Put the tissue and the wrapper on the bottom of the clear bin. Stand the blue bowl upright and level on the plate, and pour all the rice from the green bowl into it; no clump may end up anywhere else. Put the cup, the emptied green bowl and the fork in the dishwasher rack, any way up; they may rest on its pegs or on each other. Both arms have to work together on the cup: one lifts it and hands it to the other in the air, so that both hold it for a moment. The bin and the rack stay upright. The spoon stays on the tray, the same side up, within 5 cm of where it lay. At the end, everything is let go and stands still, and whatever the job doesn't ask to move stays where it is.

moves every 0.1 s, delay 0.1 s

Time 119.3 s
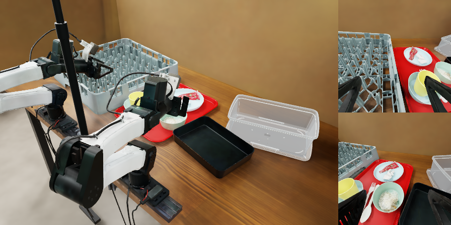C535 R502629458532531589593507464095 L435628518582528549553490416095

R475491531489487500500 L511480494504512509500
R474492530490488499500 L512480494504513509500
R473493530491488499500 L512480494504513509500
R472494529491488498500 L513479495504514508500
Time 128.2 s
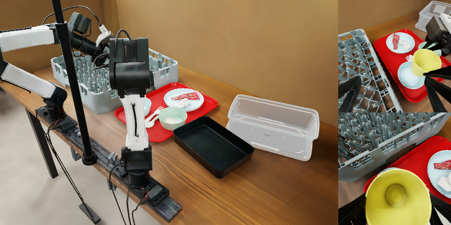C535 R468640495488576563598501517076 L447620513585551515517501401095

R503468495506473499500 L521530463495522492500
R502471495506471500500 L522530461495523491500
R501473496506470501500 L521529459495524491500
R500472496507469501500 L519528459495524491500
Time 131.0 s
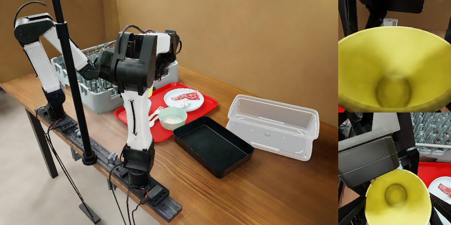C535 R474629486451575545569502572076 L477639485590526467466499406078

L500499500500500500492
L500499500500500500492
L500500500500500500492
L500500500500500500492
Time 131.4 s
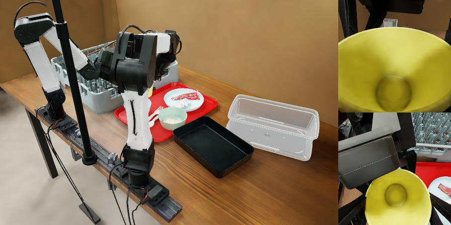C535 R474629486451575545569502572076 L477639485590526467466499406068

L500500500500500500492
L500500501500500500492
L500500501500500500495
L500500500500500500495
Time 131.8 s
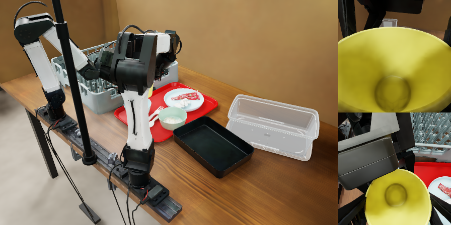C535 R474629487451575545569502572076 L477639485590526466465499406065

L500500500500500500506
hold
hold
hold
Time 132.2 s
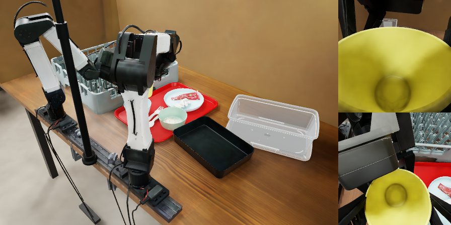C535 R474629487451575545569502572076 L477639485590526466465499406065

R500501500500500500519
R500501500500500500519
R500501500500500500511
hold
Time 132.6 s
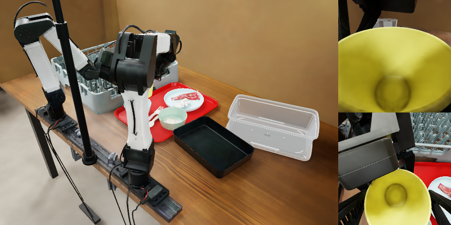C535 R474629487451575545569502572093 L477639485590526466465499406065

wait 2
R504487494502500500500
R509474488504500499500
R510470489506500498500
R514460490509502498500
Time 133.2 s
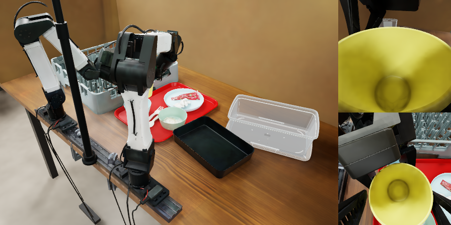C535 R476627484451575544570504571093 L477639485590526466465499406065

R517457487507504499500
R515464489506504499500
R512482502503509501500 L489493506501499499500
R510499512499514504500 L479485512502498498500
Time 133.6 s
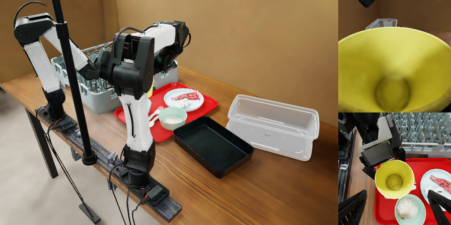C535 R481618481454574549574501567093 L477640485590528466466497406065

R512511518494519507495 L481474521502496499500
R513522517489523509495 L486471525503495502500
R510525511488519508495 L495476519503497501500
R510529509486520508495 L498476523504495503500
